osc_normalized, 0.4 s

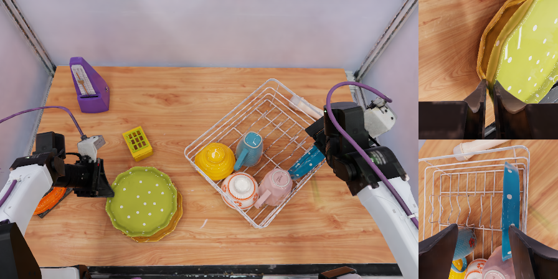R 342 -288 250, 70 -36 -62, -65 -68 -34, 62. L 251 272 79, 26 -51 -82, -18 -86 48, 8. Camera -14 13 891, 47 -2 -88, 0 -100 2

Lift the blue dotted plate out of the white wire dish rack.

[-0.002, 0.002, 0.003, -0.003, -0.002, -0.001, -0.36, 0.000, 0.002, -0.004, -0.002, -0.006, -0.003, 1.00]
